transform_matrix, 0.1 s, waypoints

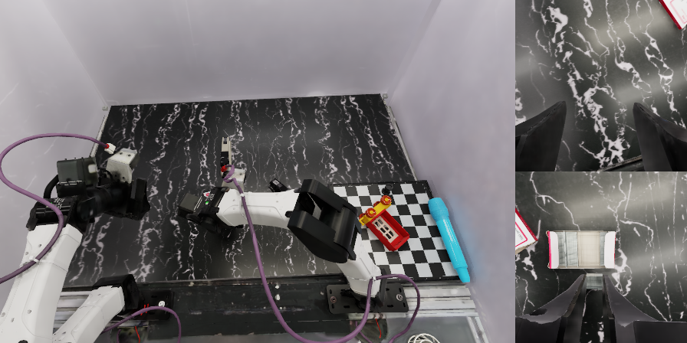R 236 36 49, 64 -19 -75, -24 -97 4, 13. L 226 284 167, 62 -22 -75, -32 -95 1, 62. Camera -129 -37 835, 55 0 -84, -3 -100 -2
right matrix: 0.735 -0.236 0.636 0.236 -0.152 -0.971 -0.185 0.036 0.661 0.040 -0.750 0.049; gripper: 0.013
left matrix: 0.714 -0.321 0.622 0.226 -0.236 -0.947 -0.218 0.284 0.659 0.009 -0.752 0.167; gripper: 0.062

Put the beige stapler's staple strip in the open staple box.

right matrix: 0.736 -0.227 0.638 0.250 -0.159 -0.974 -0.164 0.039 0.658 0.019 -0.753 0.036; gripper: 0.008
left matrix: 0.712 -0.323 0.623 0.226 -0.239 -0.946 -0.217 0.284 0.660 0.006 -0.751 0.167
